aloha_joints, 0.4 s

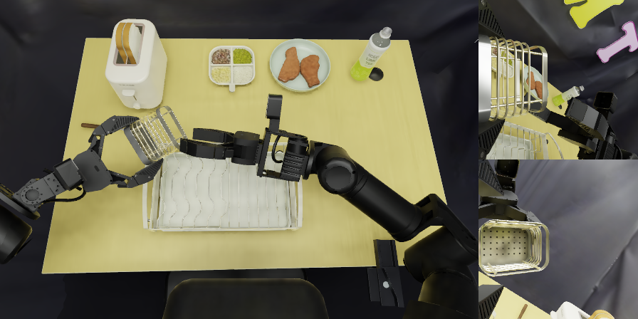R joints -34 -40 48 -113 -105 25 8, 406 124 266, 16 99 0, 57 -10 -82, 107. L joints 62 76 43 -129 37 -9 -17, 410 186 254, 62 -74 -27, -75 -46 -47, 96. Camera 152 -2 870, 32 -1 -95, 0 -100 1
[1.084, 1.328, 0.758, -2.258, 0.641, -0.161, -0.305, 0.89, -0.587, -0.704, 0.844, -1.969, -1.834, 0.434, 0.143, 1.00]

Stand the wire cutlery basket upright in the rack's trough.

[1.082, 1.326, 0.761, -2.265, 0.639, -0.157, -0.302, 0.51, -0.603, -0.653, 0.864, -1.943, -1.818, 0.427, 0.119, 1.00]
